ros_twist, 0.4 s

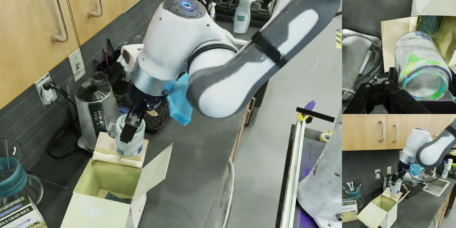R 507 120 296, 37 5 -93, -16 99 -2, 72. Camera 241 528 801, 26 -67 -69, -93 -36 0

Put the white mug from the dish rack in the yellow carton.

twist: {linear: {x: -0.006, y: 0.119, z: -0.037}, angular: {x: -0.01, y: 0.05, z: 0.00}}
gripper: {position: 0.032}
